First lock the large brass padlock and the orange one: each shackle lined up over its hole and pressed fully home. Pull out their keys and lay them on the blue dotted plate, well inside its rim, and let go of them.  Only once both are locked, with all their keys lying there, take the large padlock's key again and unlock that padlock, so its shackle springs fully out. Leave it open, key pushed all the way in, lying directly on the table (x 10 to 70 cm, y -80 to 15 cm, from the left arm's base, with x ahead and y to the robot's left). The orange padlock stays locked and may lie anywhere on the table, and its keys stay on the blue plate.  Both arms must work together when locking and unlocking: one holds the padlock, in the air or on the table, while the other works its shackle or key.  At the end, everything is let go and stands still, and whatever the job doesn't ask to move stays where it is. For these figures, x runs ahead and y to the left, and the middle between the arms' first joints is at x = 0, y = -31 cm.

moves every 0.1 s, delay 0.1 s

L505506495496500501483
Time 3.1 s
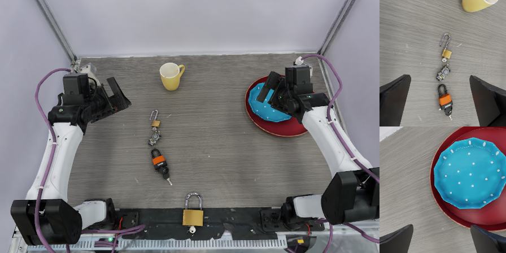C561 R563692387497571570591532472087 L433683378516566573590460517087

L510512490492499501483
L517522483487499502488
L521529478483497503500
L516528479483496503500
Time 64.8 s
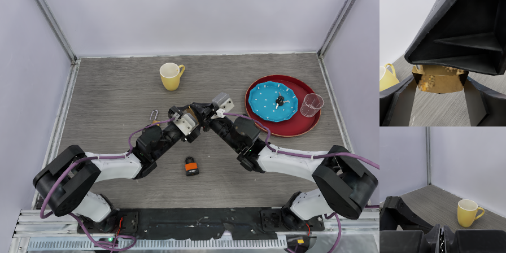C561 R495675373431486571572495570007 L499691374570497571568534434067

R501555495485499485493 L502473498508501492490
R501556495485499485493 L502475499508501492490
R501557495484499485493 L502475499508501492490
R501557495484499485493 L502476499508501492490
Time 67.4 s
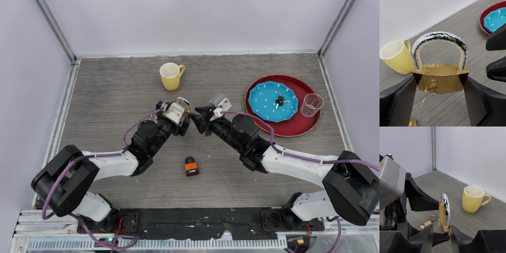C561 R496679369426500567567496574027 L486694383549505587585519451067

R517522485495498493508 L482515503474476496490
R515525487494498492506 L483520500472477497490
R514524489494498492500 L483523497471477497490
R512522491495498492500 L480523496471476498490
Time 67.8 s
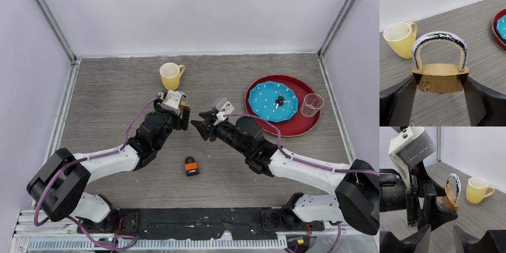C561 R498683365424509564564496577035 L485694385535518592593502464067

R511522493495498492500 L478522494471476498490
R508522496495498492500 L477522493471476498490
R507521498496499492500 L476525492471476499490
R505518502496499493500 L476528490470476500490
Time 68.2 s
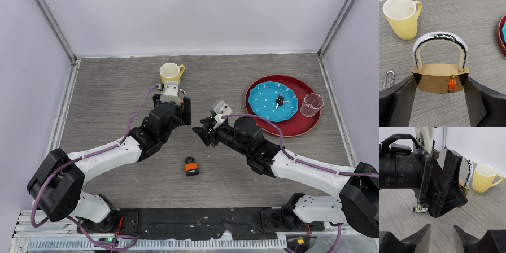C561 R499689361422519560561497580035 L485693385523534591597484481067

R502516506497499493500 L475533489469476502490
R498514510497499493500 L473536488468476503490
R495512513498499493500 L470536486468476504490
R493509515499498493500 L468533486468476504490
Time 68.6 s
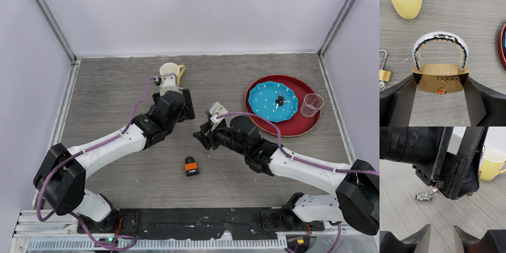C561 R498695361422529556558499581035 L486696385514551585596473501067

R493508515499498494500 L466531485468476504490
R493508516499498494500 L467529482468476503490
R493509516499498494500 L468529479467477503490
R493510516499498493500 L468529476466478503490
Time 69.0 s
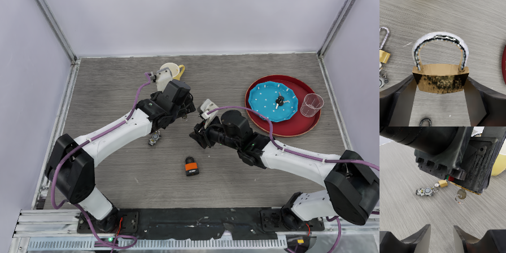C561 R494700363423538551555500583035 L484698387503569572590467527067

R493510516499498493500 L468529474466479503490
R493510516499498493500 L467528472465479503490
R493511516499498493500 L467527470465480503490
R494511515499498494500 L468525469465481504490
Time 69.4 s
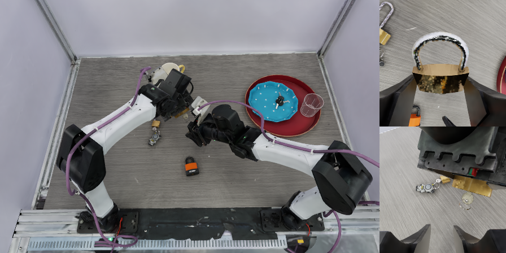C561 R490703365424546546553501585035 L483701388500582557581466549067

R495510515500498494500 L468523468467483504490
R497508513500498495500 L469521466469485506490
R499503512502499497500 L469520464468485505490
R501500511503500499500 L470519463466484504490
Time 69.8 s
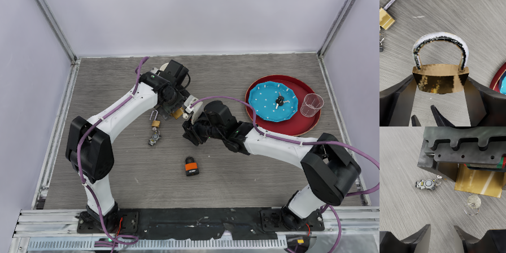C561 R489706366426552543551501586035 L482703388500590544572470562067

R503498511504501500500 L470519463464482503490
R502497511504501500500 L469519462462482502490
R502497511504501500500 L469519459461482502490
R502497511504501500500 L470517456460482502490
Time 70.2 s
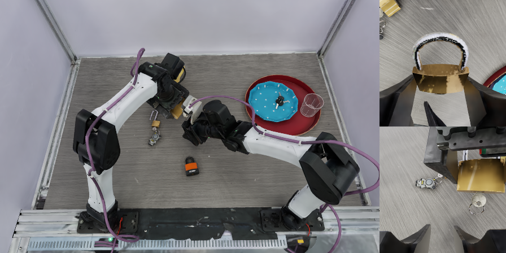C561 R489707366426552543551501586035 L480706390503597525557477579067

R502497511504501500500 L473514454465487504490
R501496509503501501500 L476510454470492506490
R499496506503500501500 L478507453475496508490
R498495504 L479504456478498508490
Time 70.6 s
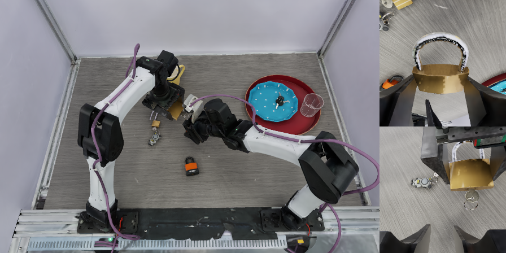C561 R490707368427552544551499586035 L479708389506599516551483585067

R497495502 L478505458479498509490
R498497502 L477505459479499509490
L478505460480499509490
L478505462481499509490
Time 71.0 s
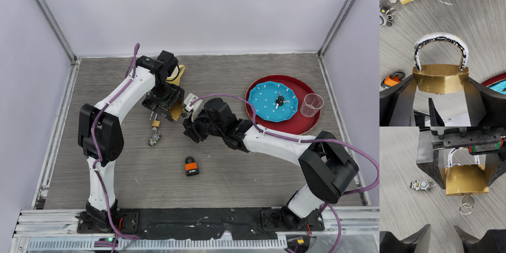C561 R489706369426550545551498586035 L478708387505599512550487586067

L480505464483500509490
L482504466484500508490
L485503470487500507490
L487502474489500506490
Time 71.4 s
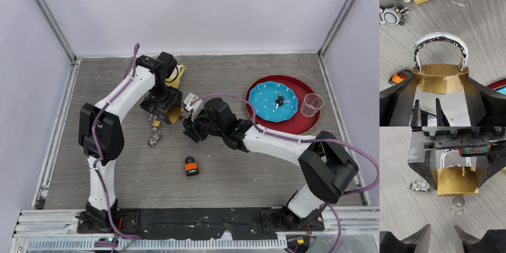C561 R489706369426550545551498586035 L476709384502600507550493587067

L489501478490500505490
L491501481492500504490
L492501485494500503490
L494500490496500502490
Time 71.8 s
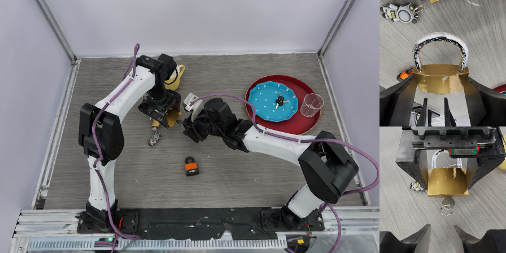C561 R489706369426550545551498586035 L474709380499600500550500587067

L496500493497500502490
L497500496
L498500498
hold
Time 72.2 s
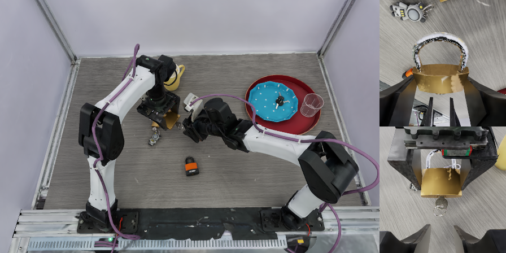C561 R489706369426550545551498586035 L474709379498600498550503587067

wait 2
R500500499500500502500 L505500499
R500500499500500503500 L510500497
R500500499499500504500 L515500494
R501502498499500504500 L519500492
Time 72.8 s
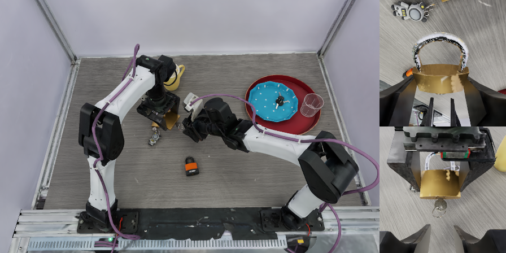C561 R489705370425548545551498586035 L474709379498600498549503587067

R502504497498500504500 L520500491
R502507495498500503500 L517500492
R503509494497499502500 L513500494
R504511493497500500500 L512500495
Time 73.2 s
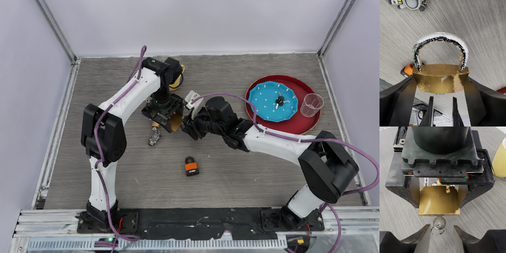C561 R488703371423545546551498586035 L479709376498600498550503587067

R505511493496500500500 L511500495
R505510494497500499500 L511500495
R503505496 L511500495
L511500495
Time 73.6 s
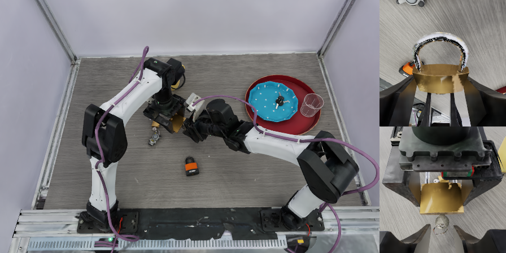C561 R489706369424547544551501586035 L480709375498600498549503587067

L509500496
L507500497
L505500498
L505500498
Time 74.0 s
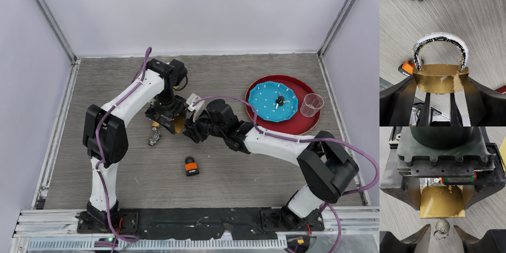C561 R489706369424547544551501586035 L481709375498600498549503587067

L504500499
L503500499
L502500500
hold
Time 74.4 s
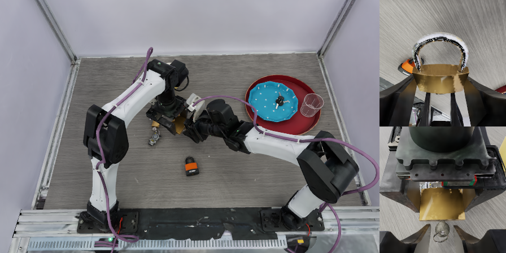C561 R489706369424547544551501586035 L482709374498600498549503587067

hold
hold
R500499500500500500464
R500499500500500500464
R500499500500500500478
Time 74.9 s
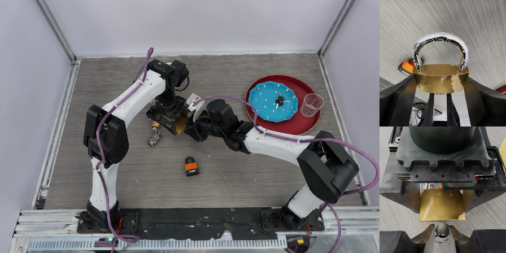C561 R489706369424547544551501586020 L482709374498600498549503587067

R500499500500500500481
R500499500500500500481
R500499500500500500481
L498500502
L496500503
L493500505
L490500507
L485500509
L480500512
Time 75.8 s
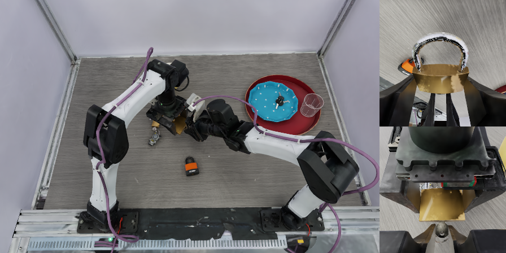C561 R489706369424547544551501586020 L482709374498600498550503587067

L474500514
L471500516
L469500516
L469501515
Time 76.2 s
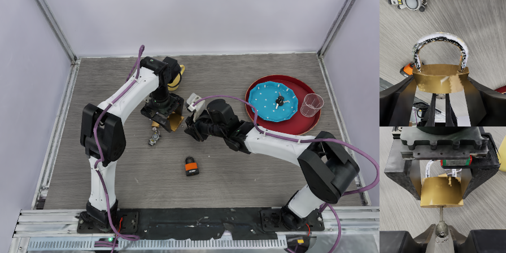C561 R489706369424547545551501586020 L475709378499600497548503588067

R509500505500503500490 L479500510
R519500510500507500490 L488500505501503500490
R532501516500512500490 L494500502501503500490
R541503519499516499490 L497500501
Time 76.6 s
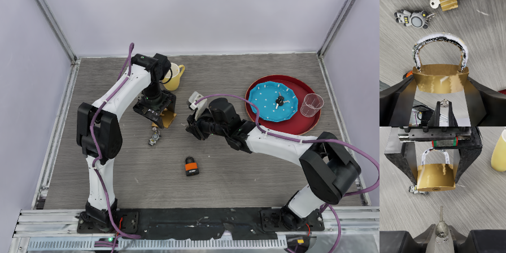C561 R495704372426546549556501583020 L471709380499600498548502587067

R543506519498517499490 L496500501
R544507521498518498490 L496500500
R545508520498519498490 L496500500
R545509520497519498490 L496500500
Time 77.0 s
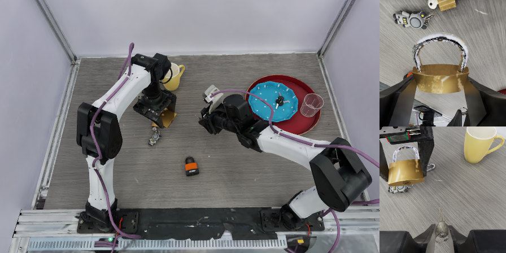C561 R506703378434545560567501574020 L471709381499600498550502587067

R546509520497519498490 L497500500
R546509520497519498490 L498500499
R546510519497519498490
R546511518497519497490
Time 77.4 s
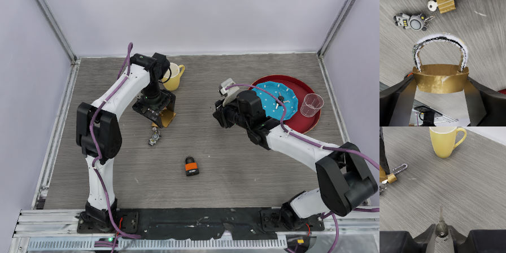C561 R519703385446546570579502561020 L470709381499600499550502587067

R546510518497519498490
R545510518497518498490
R546510519497519498490
R546509518497519498490
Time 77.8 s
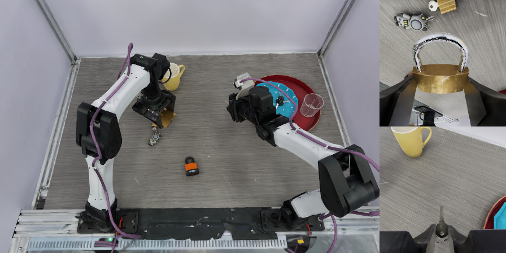C561 R532704392459547578589501546020 L470709381499600498550502587067

R545509518497519498490
R546509520497519498490
R546509522498519498490
R543509522498518498490
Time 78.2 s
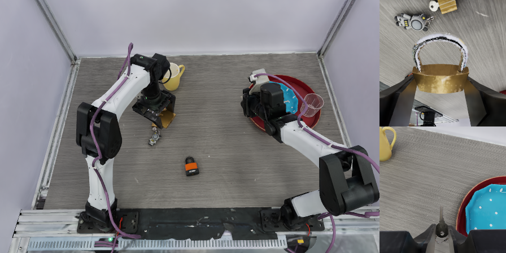C561 R548705397476549584596501528020 L470709381499600498550502587067

R540516524498517498490
R537520525499517499490
R528516523500513499490
R524517522502512499490
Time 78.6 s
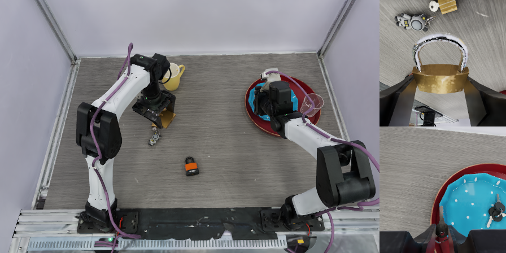C561 R558711400487553584599500515020 L470709381499600498550502587067

R520515520503510500490
R518516520504510500490
R515515515503508500490
R512515512502507499490
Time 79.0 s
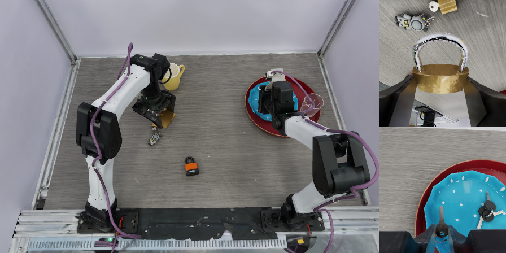C561 R563714404493552585600500508020 L470709381499600498550502587067

R511515510501506499490
R512518508500506499490
R513520507500506499490
R512519506500506499490
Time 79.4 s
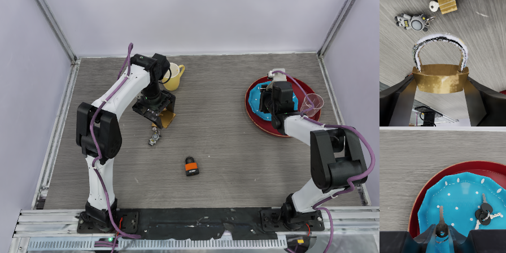C561 R565716406495551586600500505020 L470709381499600498550502587067

R510518505500505499490
R510519504499505499490
R510520503499505499490
R509518502499505499490
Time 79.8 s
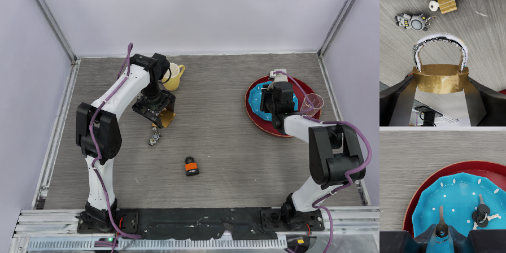C561 R566718408497550587600500503020 L470709381499600498550502587067

R507516501499504499490
R506514500499504499490
R505513500499504499490
R505514500498503499490
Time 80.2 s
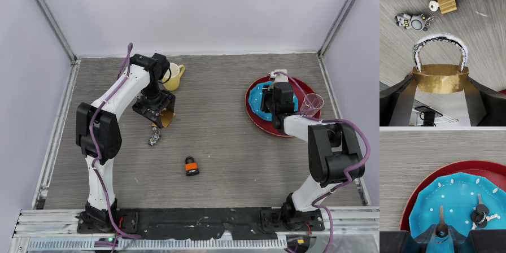C561 R567718408499549587600500502020 L470709381499600498550502587067

R505514499498503499490
R504513499498502499490
R503509499
R502502501
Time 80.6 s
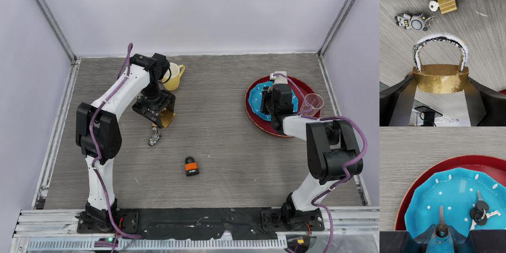C561 R568722408501552586600499500020 L470709381499600498550502587067

R501498502
R500498501
hold
hold
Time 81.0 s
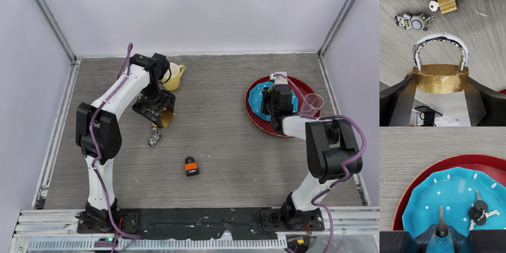C561 R568722408501551586600499499020 L470709381499600498550502587067

hold
R500502501
R500504502
R500508505
R500512507
R500512509
R500509511
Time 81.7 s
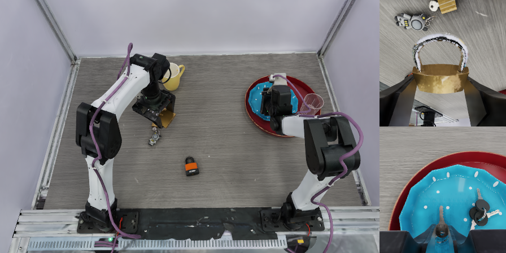C561 R569727409502553585600499499020 L470709381499600498550502587067

R500503514
R499499518503500501490
R499500518
R498502517
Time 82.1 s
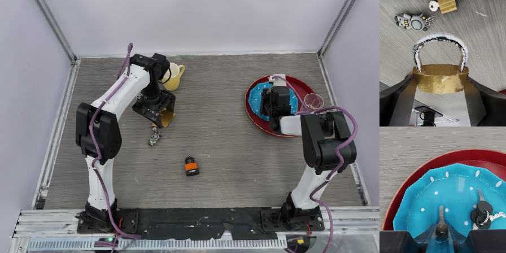C561 R569728412502550586600499498020 L470709381499600498550502587067

R498504513
R498505510
R499505506
R499505504
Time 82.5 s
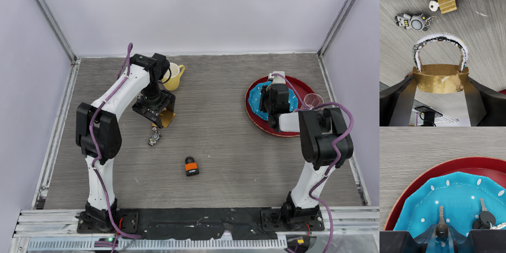C561 R569728415502549587600499498019 L470709381499600498550502587067

R499506502497499500519
R499506502497499500519
R499505502497499500518
R499502502
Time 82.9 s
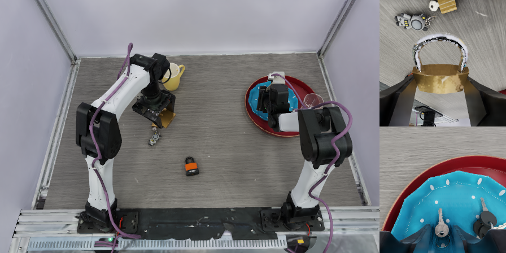C561 R569730415502550586600499498037 L470709381499600498550502587067

R498498503
R498498503
R498499502
R498499501
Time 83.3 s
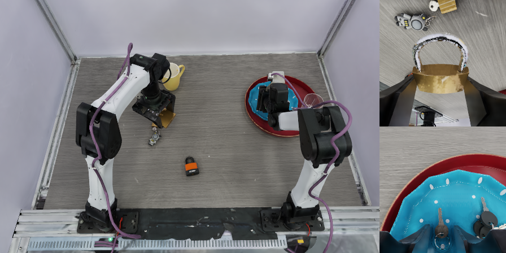C561 R569729415502551586600499498037 L470709381499600498550502587067

hold
R499492500
R499485499
R500478499
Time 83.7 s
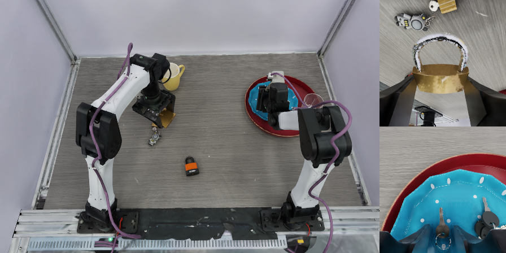C561 R569730415501553585600499499037 L470709381499600498550502587067

R500472498
R500472499
R500474501504500500500
R500479502504500500500
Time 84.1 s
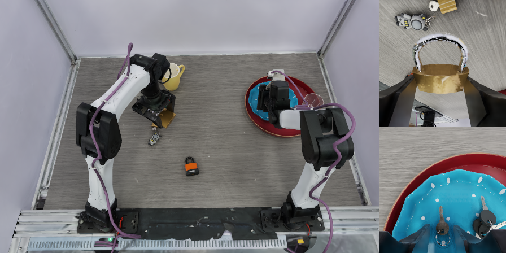C561 R569727415501553584600499499037 L470709381499600498550502587067

R500485500503500500500
R500484501503500500500
R500484502504500500500
R500484502504500500500
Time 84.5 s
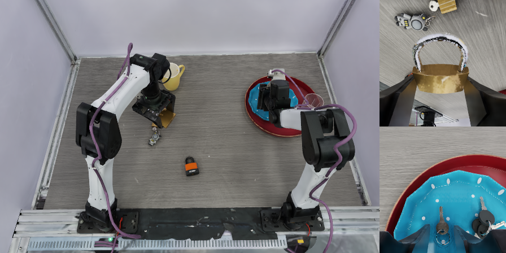C561 R569726414501554584600499499037 L470709381499600498550502587067

R499487502504500500500
R500494501
hold
R500502500
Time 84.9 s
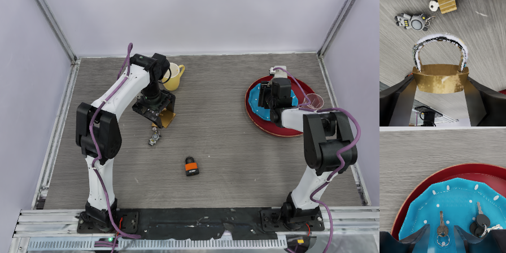C561 R569722415501551586600500499037 L470709381499600498550502587067

R500502500
R500502500
R500502500
R500503500
R500503499
R500504499
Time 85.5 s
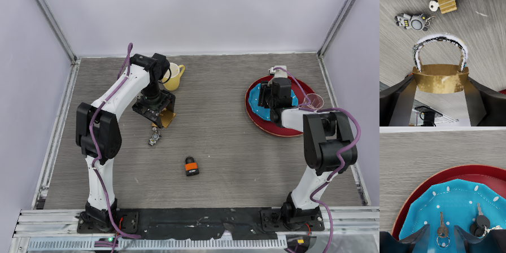C561 R569721415501550587600500499037 L470709381499600498550502587067

R500504498
R500505498
R500505498
R500505498
R500505498
R500505498
R500505498
R500505498
R501507498498498500500
R501510498498496500500
R500515498498493500500
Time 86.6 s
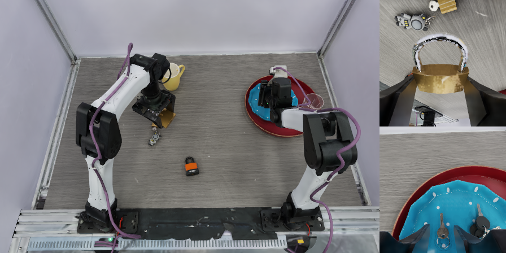C561 R569722415501550587600500499037 L470709381499600498550502587067

R500517498499490501500
R500513499500490501500
R498510500501490501500
R496506502502490501500
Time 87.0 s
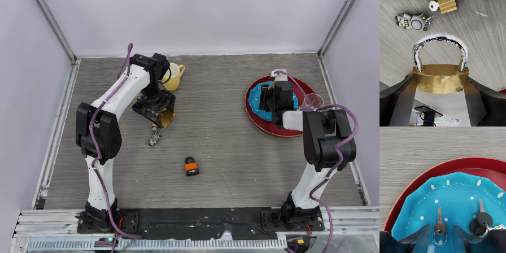C561 R570727414496552585600501504037 L470709381499600498550502587067

R496506502502491500500
R497508501501493500500
R498508500500495500500
R498507500501496500500
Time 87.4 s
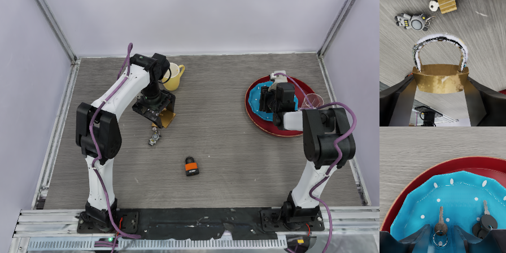C561 R569729414491551585599501510037 L470709381499600498550502587067

R499507499501497500500
R500505499
R500504499
R500504499
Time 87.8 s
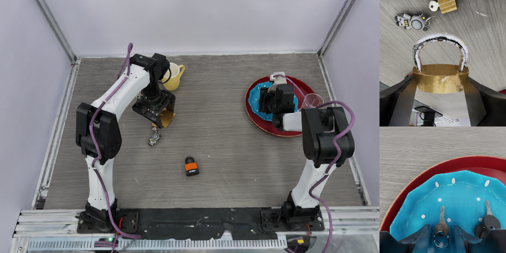C561 R569730415491550586599501511037 L470709381499600498550502587067

R500505498
R500505498
R500504498
R500504497
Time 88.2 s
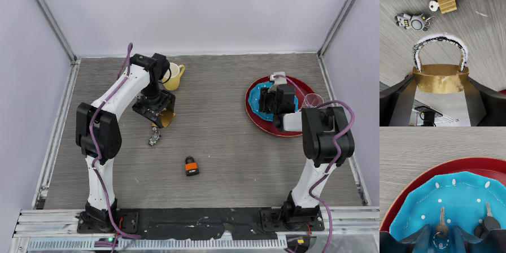C561 R569730415489549586599501512037 L470709381499600498550502587067

R500504497
R500504497
R500504497
R500504497
R500504498
R500504497
R500504498
R500504498
R500504498
R500504498
R500504498
R500504498
R500503498
R500503498
R500503498
R500503498
R500503498
R500503498
R500503498498500500494
R500503498498500500494
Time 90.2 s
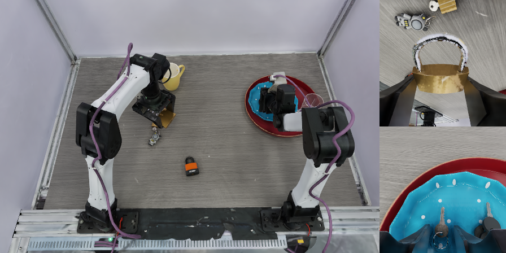C561 R569730415489549586599500512036 L470709381499600498550502587067

R500503498498500500488
R498503498498499500488
R497503498498499501488
R497503498498499501488
